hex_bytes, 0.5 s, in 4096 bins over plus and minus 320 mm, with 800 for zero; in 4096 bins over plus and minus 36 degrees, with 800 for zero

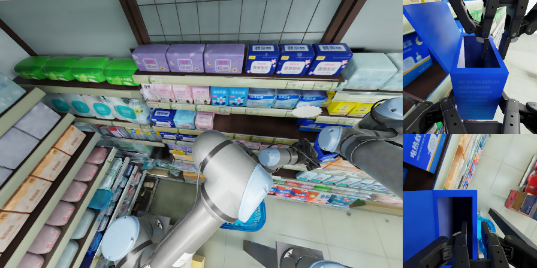R 540 665 295, 8 100 3, 19 1 -98, 25. L 487 716 312, 89 41 17, 19 0 -98, 63. Camera 765, -8 83 55, 100 10 0

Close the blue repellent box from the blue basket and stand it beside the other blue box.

7E27EB7368077F38019D37FD8018017FE7F87FCBBE
